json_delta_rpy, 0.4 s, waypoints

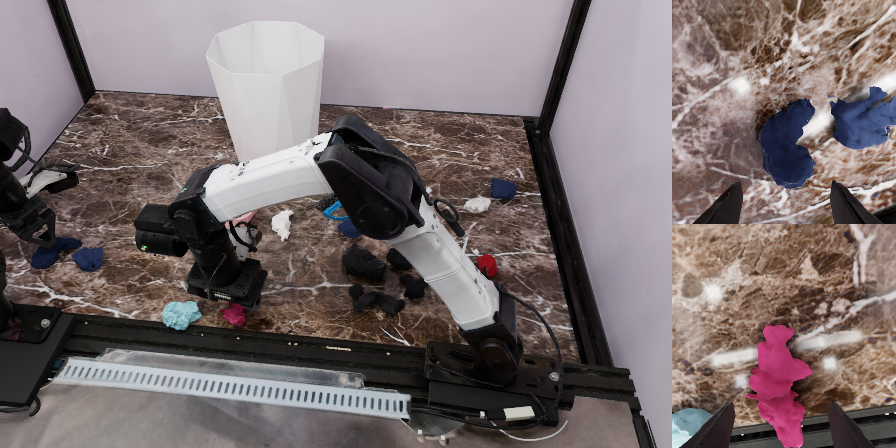R 77 15 36, 19 -5 -98, -18 -98 2, 67. L 166 398 58, 13 -9 -99, -52 -86 1, 60. Camera -486 -221 767, 72 9 -69, 12 -99 0

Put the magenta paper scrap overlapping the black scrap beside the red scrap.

{"right": {"position": {"x": 4.0, "y": 2.0, "z": -16.8}, "rotation": {"roll": 1.0, "pitch": 1.2, "yaw": 0.3}, "grip": 0.71}, "left": {"position": {"x": -1.8, "y": -0.1, "z": 24.8}, "rotation": {"roll": 0.0, "pitch": 0.1, "yaw": 0.5}}}
